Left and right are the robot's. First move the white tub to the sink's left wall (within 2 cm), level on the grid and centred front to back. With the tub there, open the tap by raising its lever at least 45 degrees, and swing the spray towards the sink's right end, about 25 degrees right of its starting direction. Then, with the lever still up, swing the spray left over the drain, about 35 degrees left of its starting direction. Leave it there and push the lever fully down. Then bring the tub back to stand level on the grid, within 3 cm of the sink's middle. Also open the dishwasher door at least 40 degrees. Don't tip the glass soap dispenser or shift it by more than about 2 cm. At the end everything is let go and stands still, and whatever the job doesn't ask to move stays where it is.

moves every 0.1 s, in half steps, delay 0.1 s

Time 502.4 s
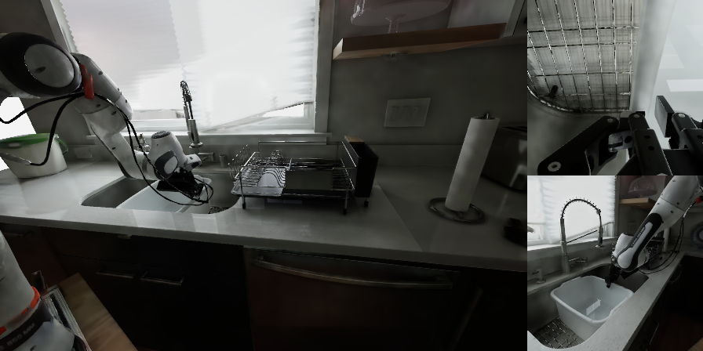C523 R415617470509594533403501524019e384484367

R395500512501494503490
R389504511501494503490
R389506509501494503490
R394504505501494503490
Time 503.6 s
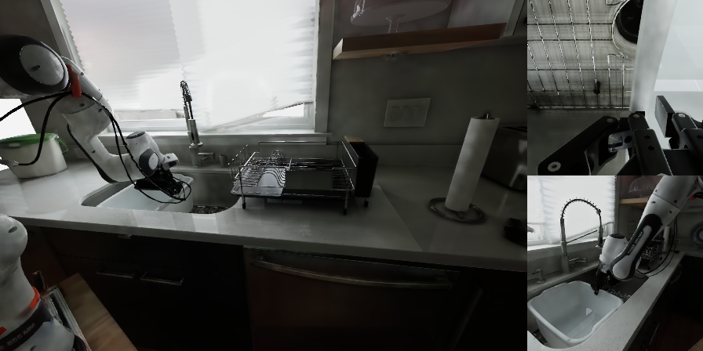C523 R388617477509594534402501521019e373484370

R416496488498494504490e472490490
R419496487
R418500489
R424502489
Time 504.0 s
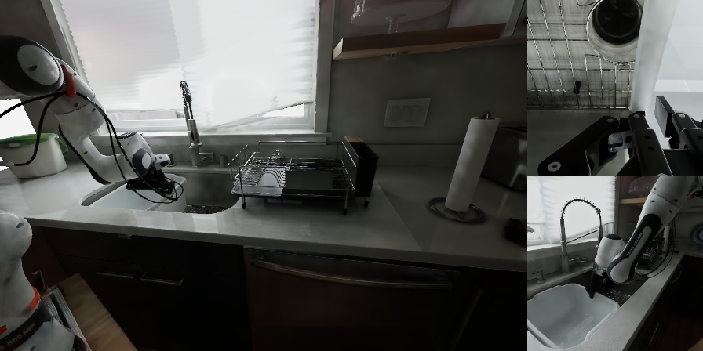C523 R380617478508593535402501520019e369484370

R430504490
R436506492
R431504494
R425506497
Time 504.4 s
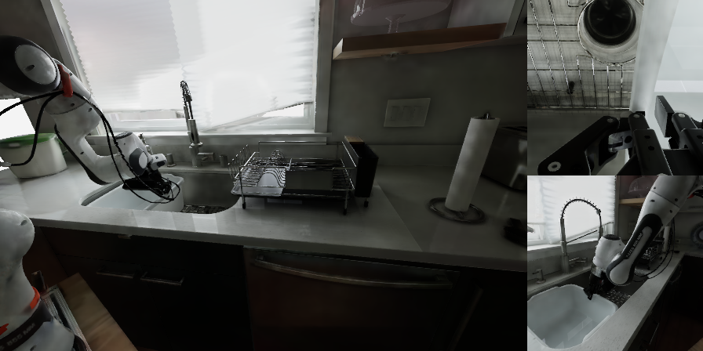C523 R377617478508593534402501520019e367484370

R420510499497496503490
R415512501498496506490
R408516502498496506490
R408516502498496506490
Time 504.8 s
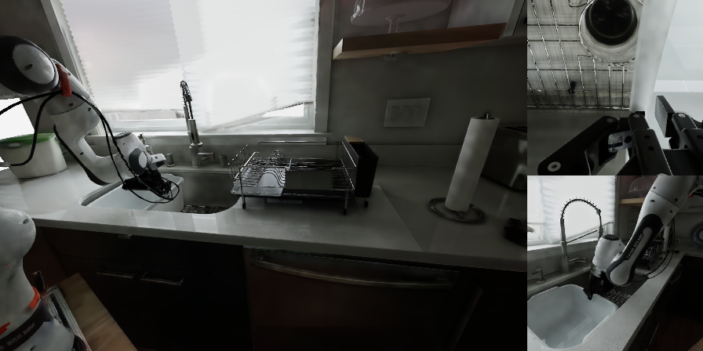C523 R377617478510593534402502521019e366484370

R408516502498494506490
R406514501497494507490
R406514501497494507490
R406512501497494507490
